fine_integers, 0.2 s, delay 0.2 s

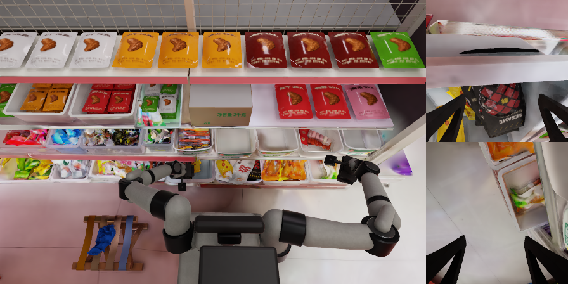R 301 -535 540, 11 -4 -99, 91 -39 12, 69. L 398 241 278, 28 14 -95, -9 99 11, 89. Camera -106 33 1592, 47 2 -88, 2 -100 -1
30078,-53493,54021,25419,16776,1134,6867,39831,24107,27827,-1092,28450,1817,8906

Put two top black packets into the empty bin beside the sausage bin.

30087,-53492,54028,25416,16777,1138,6962,40669,23886,23620,-1340,28465,2196,8905
